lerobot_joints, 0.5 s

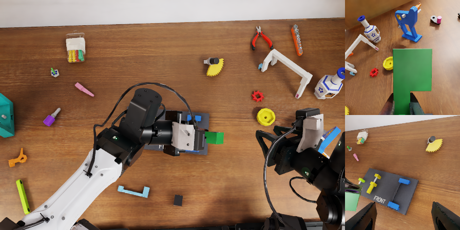R joints -12 38 53 -53 -35 -1, 220 -196 291, 75 43 -51, 28 -90 -34, 54. L joints -34 78 53 -11 46 52, 243 -53 232, 7 -91 -41, -93 9 -36, 12. Camera 33 35 906, 36 -2 -93, -4 -100 1
{"right_j1.pos": -11.6, "right_j2.pos": 37.7, "right_j3.pos": 52.5, "right_j4.pos": -52.9, "right_j5.pos": -35.0, "right_j6.pos": -1.4, "right_grip.pos": 57, "left_j1.pos": -33.7, "left_j2.pos": 78.1, "left_j3.pos": 53.5, "left_j4.pos": -11.2, "left_j5.pos": 45.9, "left_j6.pos": 52.0, "left_grip.pos": 12}

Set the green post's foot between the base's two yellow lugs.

{"right_j1.pos": 11.9, "right_j2.pos": 34.7, "right_j3.pos": 52.3, "right_j4.pos": -50.6, "right_j5.pos": -21.8, "right_j6.pos": 22.5, "right_grip.pos": 57, "left_j1.pos": -33.7, "left_j2.pos": 78.1, "left_j3.pos": 53.5, "left_j4.pos": -11.2, "left_j5.pos": 45.9, "left_j6.pos": 52.0, "left_grip.pos": 0}
